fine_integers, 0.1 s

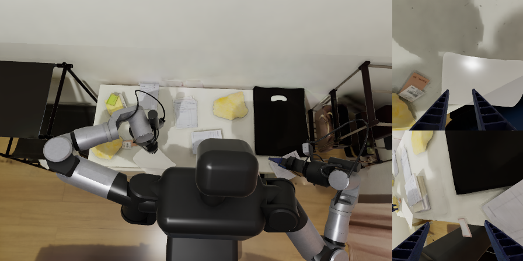R 172 -295 84, 40 60 -69, -16 -69 -70, 84. L 219 266 48, -7 2 -100, -58 -81 2, 38. Camera -40 56 1189, 30 0 -96, 3 -100 1
17245,-29471,8367,-23362,3957,-4125,8361,21897,26620,4848,29881,-9618,-1102,3787

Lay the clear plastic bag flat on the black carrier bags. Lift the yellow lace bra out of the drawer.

16959,-26242,9013,-23179,3400,-3424,9578,21601,29798,5254,30168,-8864,-841,3814
